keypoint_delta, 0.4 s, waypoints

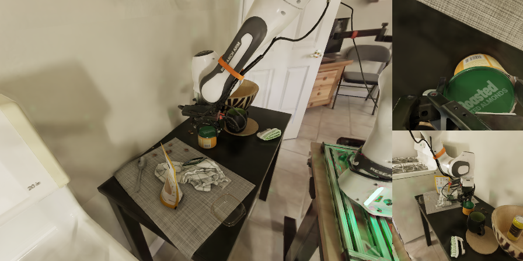R 27 479 690, 2 100 6, -92 0 39, 85. Camera 549, -3 55 83, 100 5 0

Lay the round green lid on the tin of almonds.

R500496498476499509523500488
